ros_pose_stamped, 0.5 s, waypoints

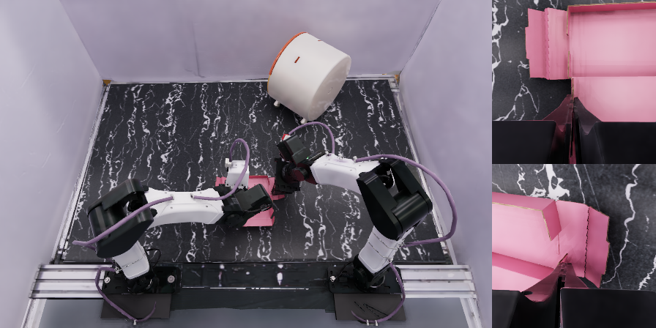R 271 -70 26, 31 36 -88, 4 -93 -37, 0. L 220 63 54, 73 10 -68, 2 -99 -11, 2. Camera -194 11 966, 51 1 -86, 0 -100 -1
right_pose: {position: {x: 0.2712, y: -0.0699, z: 0.0257}, orientation: {x: -0.970, y: 0.011, z: -0.156, w: 0.187}}
right_gripper: {position: 0.0000}
left_pose: {position: {x: 0.2197, y: 0.0632, z: 0.0536}, orientation: {x: -0.916, y: 0.012, z: -0.396, w: 0.057}}
left_gripper: {position: 0.0017}

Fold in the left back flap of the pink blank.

right_pose: {position: {x: 0.2735, y: -0.0744, z: 0.0206}, orientation: {x: -0.969, y: 0.014, z: -0.159, w: 0.188}}
left_pose: {position: {x: 0.2197, y: 0.0631, z: 0.0536}, orientation: {x: -0.916, y: 0.012, z: -0.396, w: 0.057}}
left_gripper: {position: 0.0000}
